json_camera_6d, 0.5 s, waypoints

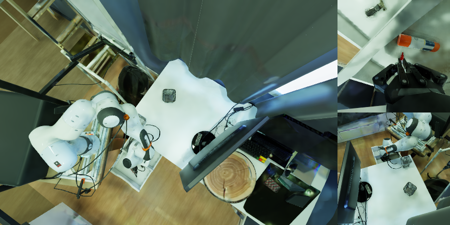R -158 341 1227, 32 6 95, -33 -93 17, 12. Camera 1143, 0 -16 -99
{"arm": {"position": [-0.158, 0.341, 1.227], "rotation": [-0.889, 0.365, 0.277, -0.330, -0.929, 0.165], "gripper": 0.012}}

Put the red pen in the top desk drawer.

{"arm": {"position": [-0.158, 0.341, 1.227], "rotation": [-0.882, 0.380, 0.278, -0.346, -0.923, 0.167], "gripper": 0.028}}
